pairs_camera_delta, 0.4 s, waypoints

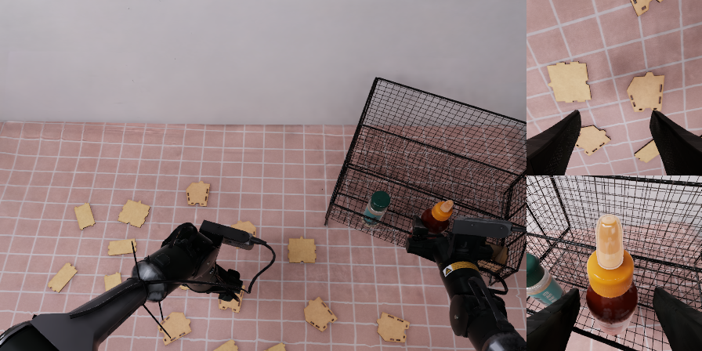R 324 90 867, 6 -49 87, 100 8 -2, 73. L -108 205 879, -2 45 89, 96 26 -11, 71. Camera 939, 1 -47 -88

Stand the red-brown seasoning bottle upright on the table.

R: position x=-4 y=-6 z=+7 rotation rx=+0.8 ry=-0.6 rz=-0.7 grip=-4 | L: position x=+42 y=+14 z=+30 rotation rx=-1.1 ry=-0.5 rz=-3.7 grip=-1
